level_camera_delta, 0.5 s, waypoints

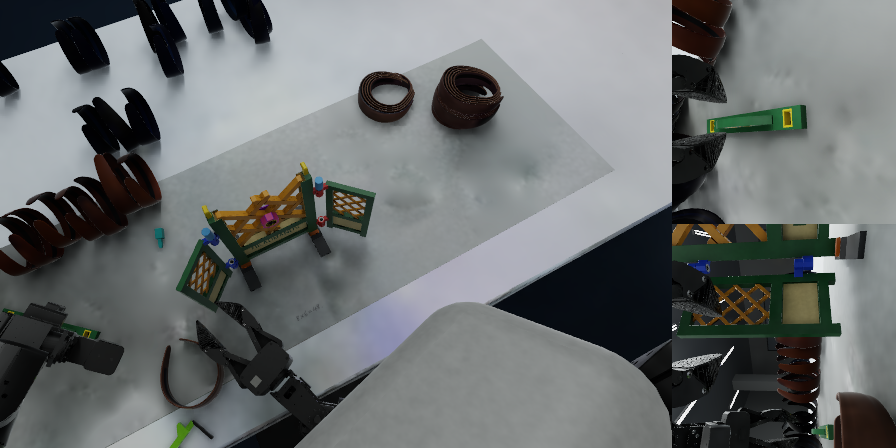R -221 715 119, -77 1 64, -64 0 -77, 38. L -552 787 111, -49 85 18, -32 2 -95, 30. Camera 872, 0 93 38, 100 0 0

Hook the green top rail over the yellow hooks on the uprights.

R500500500500500500501 L491519499497489498501
